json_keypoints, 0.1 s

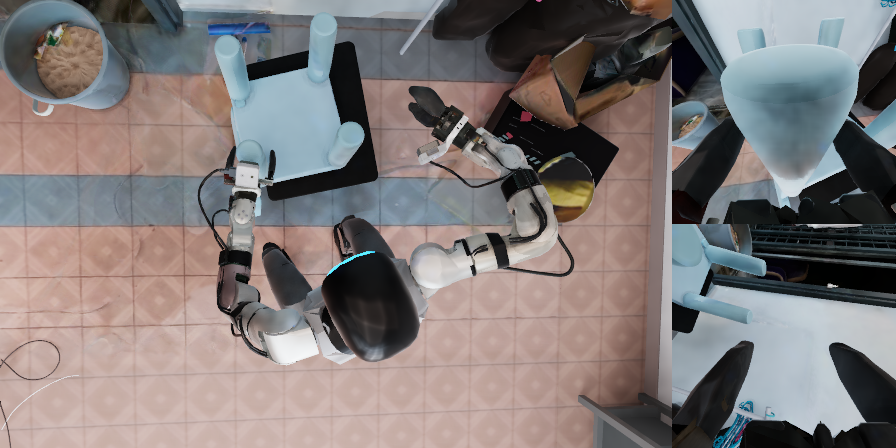R 293 -260 936, 86 47 -20, 13 16 98, 82. L 352 78 708, 78 -47 -41, -53 -85 -5, 79. Camera 214 33 1801, -8 -6 -99, -41 -91 9
{"right": {"points": [190.0, -316.9, 959.6, 286.2, -268.1, 886.5, 299.9, -252.1, 985.9]}, "left": {"points": [258.4, 134.3, 757.0, 325.8, 36.0, 705.6, 378.6, 119.8, 710.2]}}

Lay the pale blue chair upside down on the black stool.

{"right": {"points": [189.8, -317.0, 959.6, 286.1, -268.4, 886.0, 299.9, -252.1, 986.6]}, "left": {"points": [240.3, 138.1, 737.3, 312.5, 59.1, 675.5, 344.2, 108.9, 677.0]}}
